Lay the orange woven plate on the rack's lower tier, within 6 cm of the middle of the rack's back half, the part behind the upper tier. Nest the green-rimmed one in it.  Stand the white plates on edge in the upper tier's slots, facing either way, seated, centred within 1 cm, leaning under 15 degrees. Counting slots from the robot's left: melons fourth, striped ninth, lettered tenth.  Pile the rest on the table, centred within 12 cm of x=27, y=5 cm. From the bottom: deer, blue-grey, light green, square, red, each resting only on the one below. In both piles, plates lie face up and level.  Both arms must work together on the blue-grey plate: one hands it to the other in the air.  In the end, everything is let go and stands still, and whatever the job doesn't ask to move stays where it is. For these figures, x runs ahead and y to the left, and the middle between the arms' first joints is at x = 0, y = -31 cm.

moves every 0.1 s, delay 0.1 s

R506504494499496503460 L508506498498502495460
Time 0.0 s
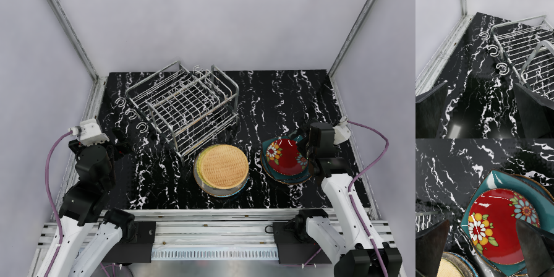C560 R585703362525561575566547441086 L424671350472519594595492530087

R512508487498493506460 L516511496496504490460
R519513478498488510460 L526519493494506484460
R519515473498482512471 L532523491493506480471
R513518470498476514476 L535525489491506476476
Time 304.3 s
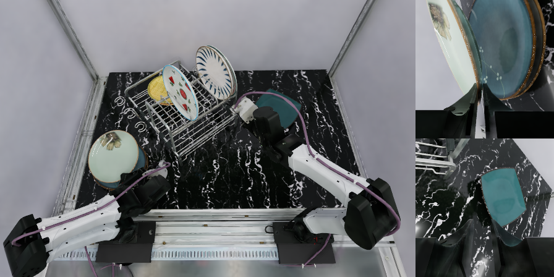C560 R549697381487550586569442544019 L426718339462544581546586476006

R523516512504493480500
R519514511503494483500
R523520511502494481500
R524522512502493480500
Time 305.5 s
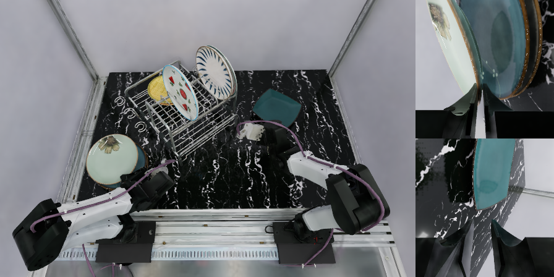C560 R569718385503555583524419553019 L423726339448549570536587467006

R513511518502496485500 L507514510497492499495
R509504520503498490500 L509509511502492495495
R507502520503499493500 L509507510504493495495
R507503518502500495500 L507507507502493497495
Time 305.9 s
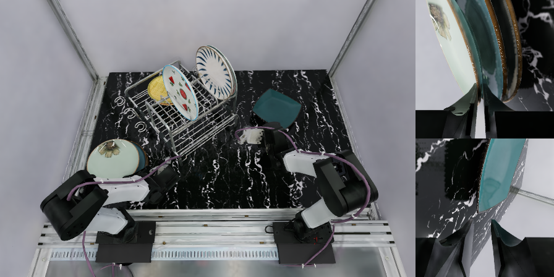C560 R571723388506556583512417555019 L424731342442551563536586464006

R506503519501501496500 L504507504501493498495
R504497520503501497500 L503504503502494497495
R503494522503502498500 L503504503503494498495
R503495520503502499500 L503503502502495498495
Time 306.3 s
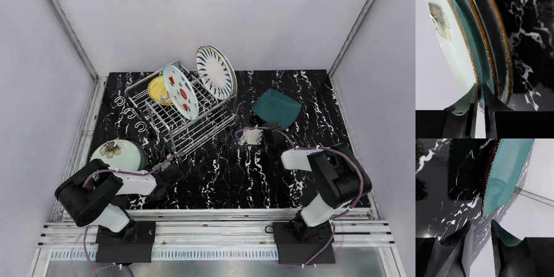C560 R572726389508558581510419557019 L425733343439552560537586465006

R504497519502502499500 L503504501502494498495
R505499518 L502505501502494497495
R505500517 L502506500502494497495
R504498516 L502506499502495496495
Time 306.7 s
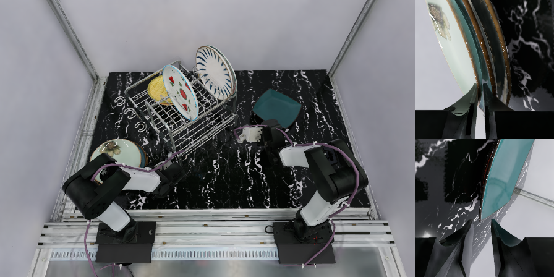C560 R572727391510558581510419558019 L425734344436550559537587466006

R503495515 L502506498502496495495
R502493514503501499500 L502505497501496495495
R501492514503500499500 L502505497501496495495
R502493513503500499500 L503505497501496495495
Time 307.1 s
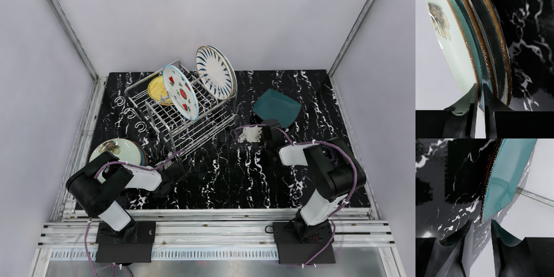C560 R572728392510559580510419558019 L425734344435549559536587467006

R502495512 L503505497501497495495
R502495511 L502505497501497495495
R502495511 L502505497501497495495
R502495511 L502505497501497495495
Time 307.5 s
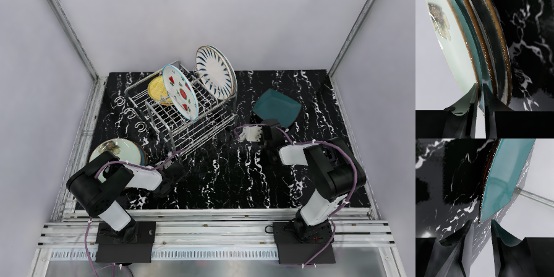C560 R572728392510558581510419558019 L425734344435549558536587468006

R502495511 L502505497501497495495
R502495511 L502505497501497495495
R502496510 L502505497501497495495
R501496507 L502505497500497495495
R501498504 L502505497500498496495
R500499502 L502505497499499496495
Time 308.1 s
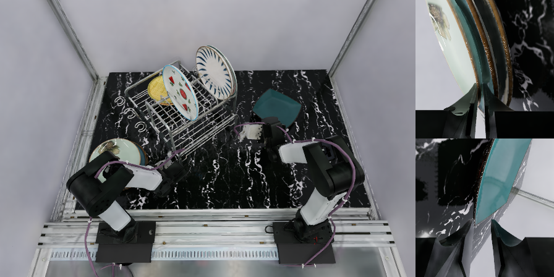C560 R573727394511557581509418556019 L425734344435549558538587470006

R500499502 L502506497498499497495
R500499502 L502506497498499497495
L502505497498499497495
L502505497498499497495
L502506497498500497495
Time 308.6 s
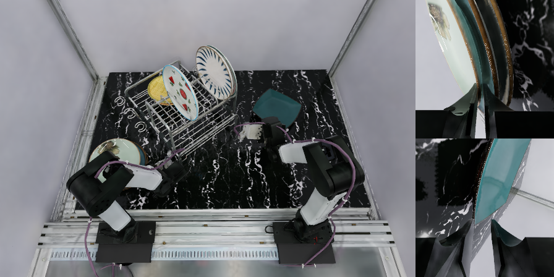C560 R573727395511557581509418556019 L425734344435548558539587471006

L502506497498500497495
L502506497498500497495
L502506497497500498495
L502506497497500497495
L502506497498500497495
L502506497498500497495
L502506497498500497495
R500503500499500500500 L502505497498500498515
R501506501498501500500 L502505498498500498516
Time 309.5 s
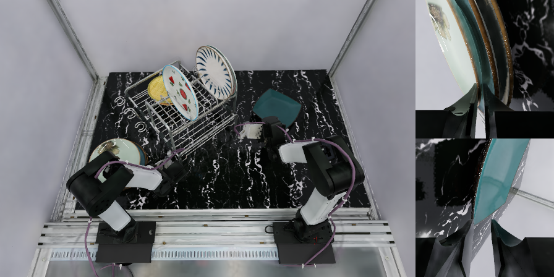C560 R573727395511557582509418556019 L425734344435548558539587471006

R501509502 L502504498498500498514
R502510503497501499500 L503509497497500495500
R502510504 L508508492496500494500
R502508507 L512505489496500494500
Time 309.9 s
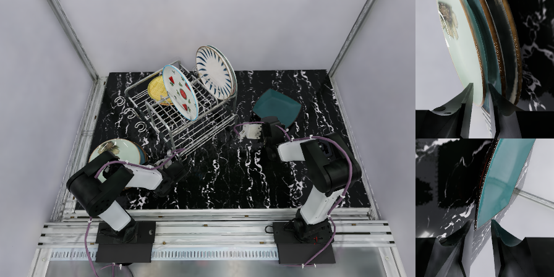C560 R573729396512558580509419557019 L425732345433545559536589473019

R502507508498501500500 L517500484496500494500
R501507508 L519497480495500495500
R500505508499501500500 L515489479494499497500
R500506506 L508483479493498499500
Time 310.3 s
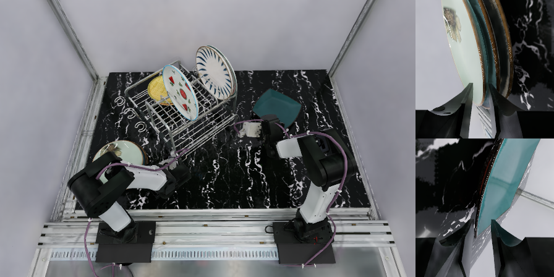C560 R574731399513559580510419558019 L430730343437547561540588475019

R500505504 L502481481493498501500
R500503502 L496478484493498503500
L494478487493499505500
L493479489493500506500
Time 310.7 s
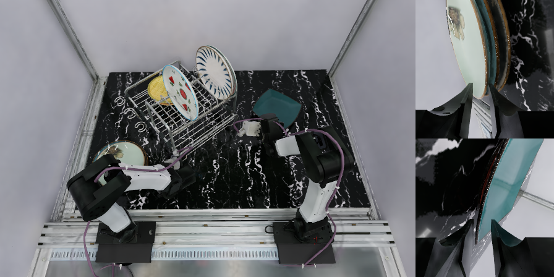C560 R574732400514560579510420559019 L434727341437550560545586476020

L493481490493501506500
L493482491494502506500
L494484492494502505500
L496485493495502504500
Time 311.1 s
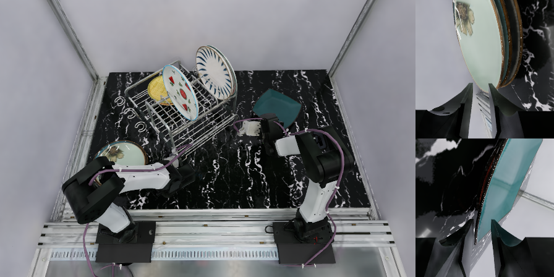C560 R574732400514559579510420559019 L433723340436550558544586475020

L497486494495502504500
L497488494495502504500
L497491494495502504500
L496494494495502504500
